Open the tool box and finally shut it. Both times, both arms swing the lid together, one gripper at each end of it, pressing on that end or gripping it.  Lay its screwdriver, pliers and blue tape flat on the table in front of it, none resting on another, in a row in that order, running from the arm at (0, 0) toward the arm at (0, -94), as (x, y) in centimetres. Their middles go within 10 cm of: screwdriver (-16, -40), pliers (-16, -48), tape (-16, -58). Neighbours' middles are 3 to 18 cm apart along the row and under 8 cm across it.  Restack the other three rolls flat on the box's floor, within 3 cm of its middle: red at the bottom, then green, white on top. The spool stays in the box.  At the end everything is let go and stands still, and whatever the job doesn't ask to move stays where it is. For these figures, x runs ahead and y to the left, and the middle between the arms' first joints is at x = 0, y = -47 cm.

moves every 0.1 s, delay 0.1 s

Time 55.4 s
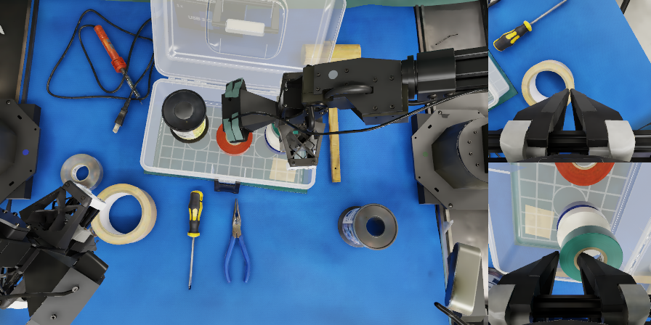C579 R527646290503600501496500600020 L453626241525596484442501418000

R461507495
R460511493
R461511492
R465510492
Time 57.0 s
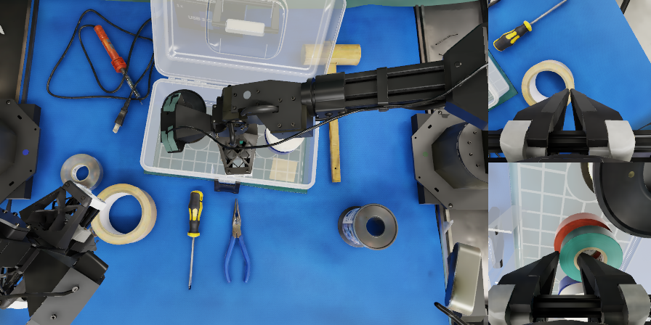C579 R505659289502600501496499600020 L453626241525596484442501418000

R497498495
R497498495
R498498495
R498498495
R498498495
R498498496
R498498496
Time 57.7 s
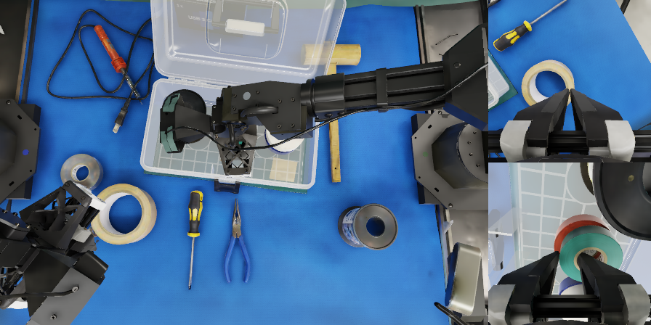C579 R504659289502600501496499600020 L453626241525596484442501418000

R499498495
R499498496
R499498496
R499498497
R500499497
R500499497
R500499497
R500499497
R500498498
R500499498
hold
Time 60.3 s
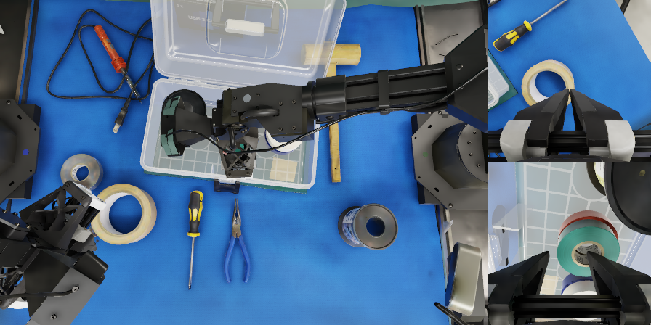C579 R505658287503600501496499600044 L453626241525596484442501418000

R508466500
R521468500
R533481500
R540495501
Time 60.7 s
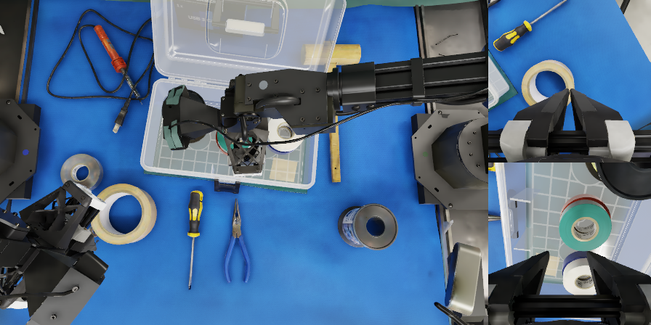C579 R507648287502600501496499600044 L453626241525596484442501418000

R540504502
R526504502
R522504502
R522504502
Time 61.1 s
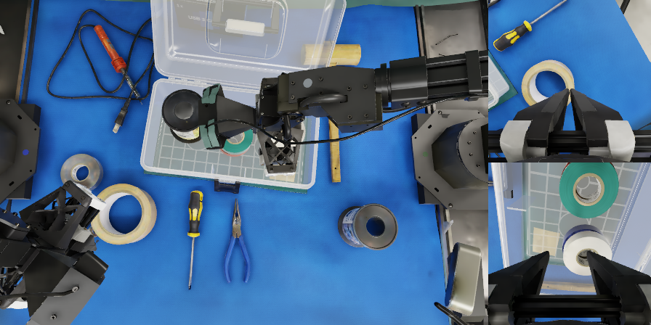C579 R521647287501600501496499600044 L453626241525596484442501418000

R523505501
R520505501
R516504502
R512504501
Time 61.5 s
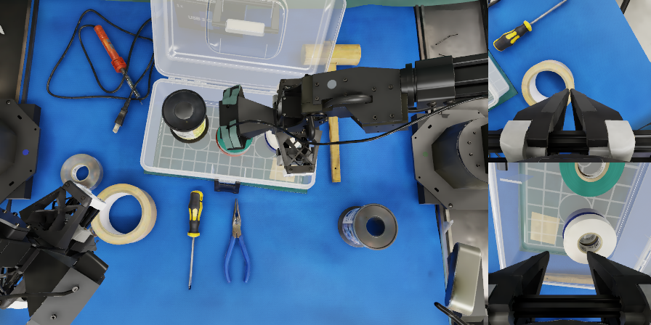C579 R527648287501600501495499600044 L453626241525596484442501418000

R507506501
R504509501
R502511501
R502512501
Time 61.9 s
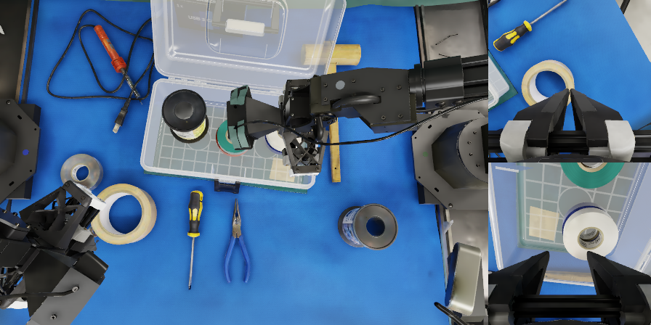C579 R529648288500600501495499600044 L453626241525596484442501418000

R502513501
R503513500
R504511501
R503509500
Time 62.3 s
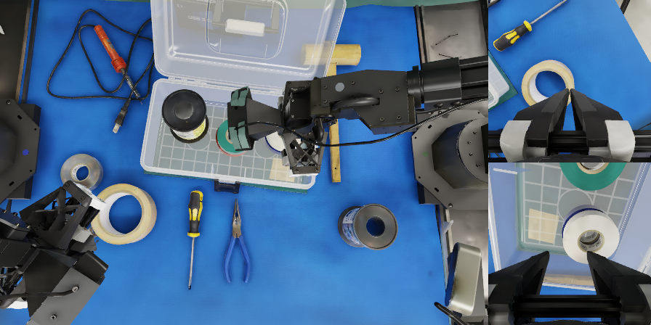C579 R529650288499600501495499600044 L453626241525596484442501418000

R503509500
R503508500
R503509500
R502506500
R501503501
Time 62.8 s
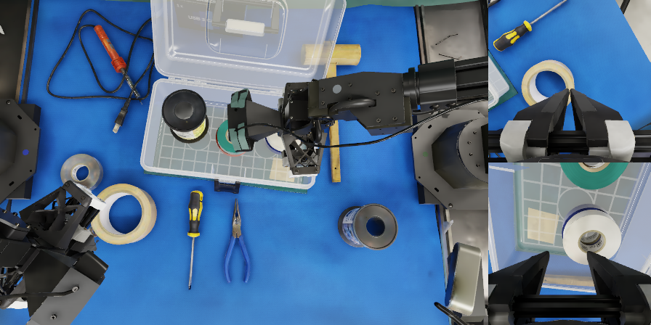C579 R530651288500600501495499600044 L453626241525596484442501418000

R501502500
hold
hold
hold
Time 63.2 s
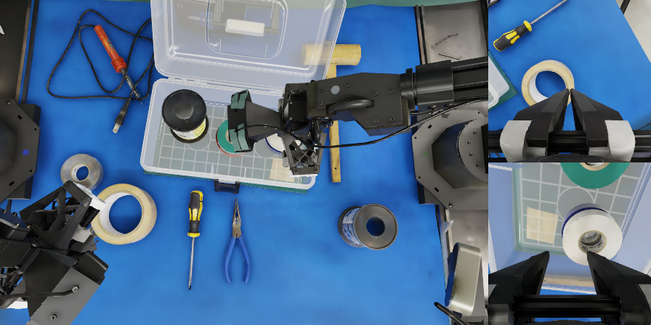C579 R530652288501600501495499600044 L453626241525596484442501418000

hold
R498504501
R497508502
R498511502
R499511501
R500510500
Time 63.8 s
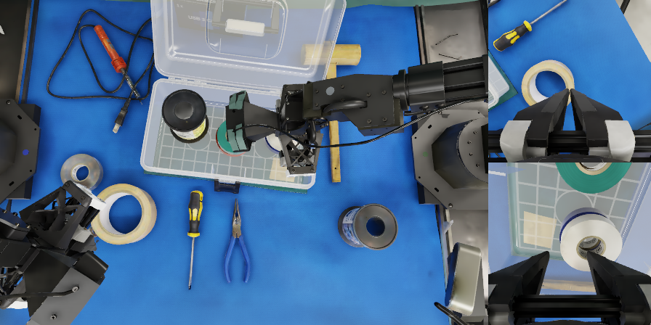C579 R529655288501600501495499600044 L453626241525596484442501418000

R500506499
R500506499
R500507499
R500509500
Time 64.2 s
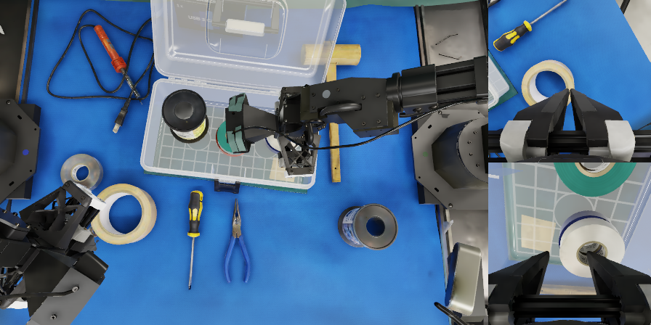C579 R529657288501600501495499600044 L453626241525596484442501418000

R500507500
R501504500
hold
hold
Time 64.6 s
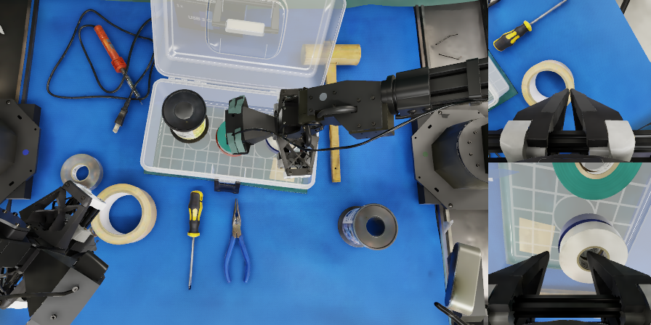C579 R529659288501600501495499600044 L453626241525596484442501418000

hold
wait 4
R499499499500500500460
R500500500500501500460
R500500500500501500470
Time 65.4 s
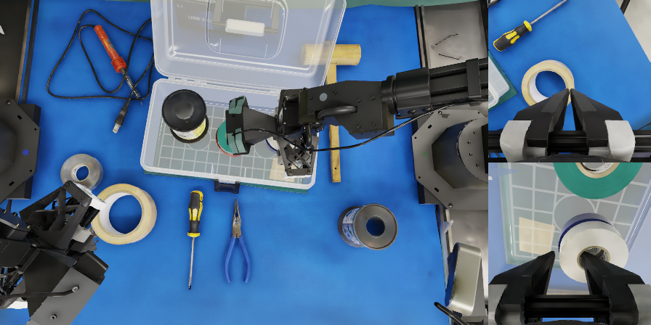C579 R529660288501600501495499600027 L453626241525596484442501418000

R499499500500500500478
R499499500500500500478
R500500500500500500478
R500494499
R500488499
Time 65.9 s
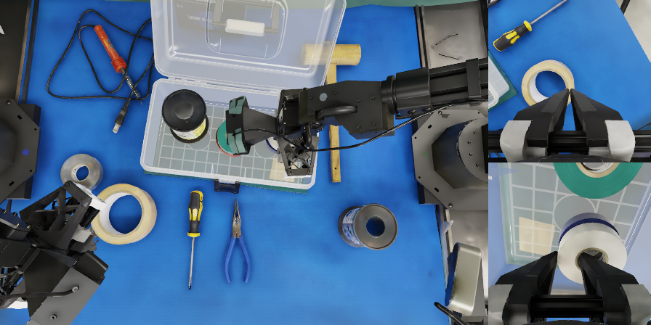C579 R529660288502600501495499600023 L453626241525596484442501418000

R498481500
R495475500
R485469500500500503490
R476466500500500504490
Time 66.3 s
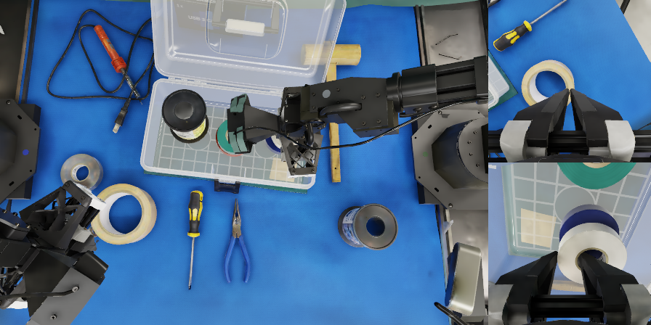C579 R531657288504600501495499600023 L453626241525596484442501418000

R464474499500500504490
R457484498
R462493498
R464495497
